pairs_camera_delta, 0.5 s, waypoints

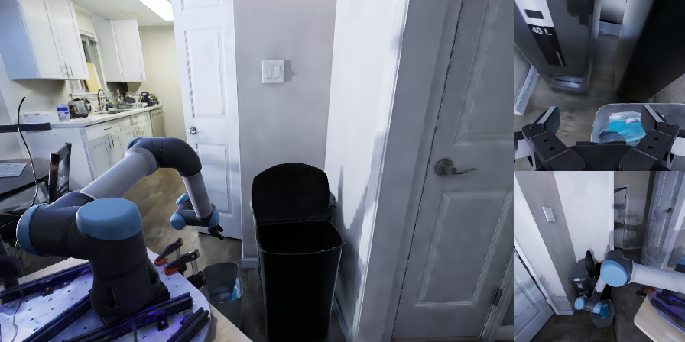R -191 346 1361, 66 70 29, 17 24 -96, 85. Camera 1262, -2 -95 -33

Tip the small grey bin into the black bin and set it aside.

position x=-36 y=+147 z=+42 rotation rx=-1.0 ry=-0.9 rz=-2.6
